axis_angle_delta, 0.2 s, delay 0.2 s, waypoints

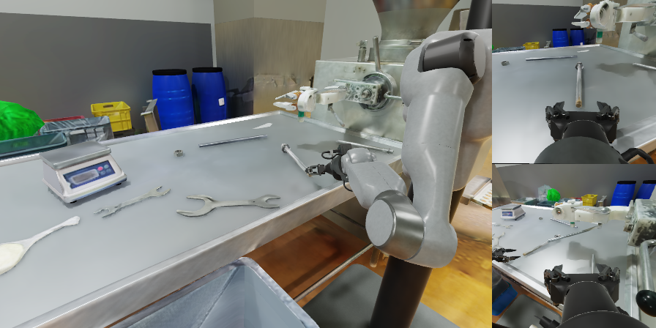R 294 -437 270, 74 34 -58, 41 -91 -1, 89. L 387 56 48, 82 -35 -45, -39 -92 0, 89. Camera -189 867 506, 72 -56 -41, -61 -79 -1

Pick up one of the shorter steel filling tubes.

left position: 3.9 -1.5 -2.3; gripper: 5.8
